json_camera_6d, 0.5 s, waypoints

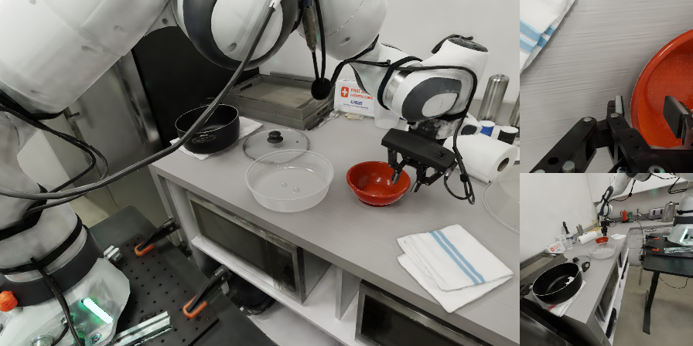R 361 27 764, -1 74 67, -71 -47 52, 39. Camera 578, -12 -81 -57
{"arm": {"position": [0.361, 0.027, 0.764], "rotation": [-0.702, 0.472, -0.533, -0.712, -0.472, 0.520], "gripper": 0.039}}

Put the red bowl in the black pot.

{"arm": {"position": [0.367, 0.045, 0.779], "rotation": [-0.700, 0.474, -0.534, -0.714, -0.465, 0.524], "gripper": 0.000}}
